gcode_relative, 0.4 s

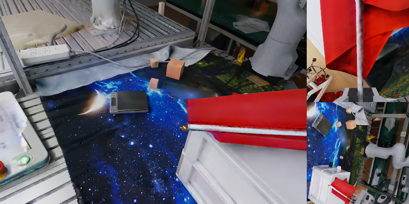R 449 357 255, -21 15 -97, -57 -82 0, 7. Camera 841 307 453, -45 -60 -66, -83 56 6

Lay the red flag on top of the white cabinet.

G91 G1 X-0.2 Y0.0 Z-0.8 A0.0 B0.0 C0.0 S0.0
